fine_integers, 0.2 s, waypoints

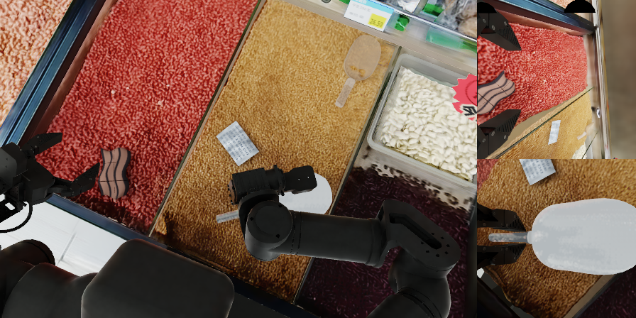R 279 -44 50, -6 8 -99, -82 -57 1, 24. L 272 345 130, 79 -22 -57, -28 -96 -2, 108. Camera 134 -78 1083, 24 9 -97, 36 -93 0
27858,-4377,4961,-27438,14397,1439,2404,27185,34493,12981,26614,-3901,13895,10780

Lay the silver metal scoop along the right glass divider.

29598,-6042,5626,-28584,12737,1574,0,27185,34493,12981,26614,-3901,13895,10780
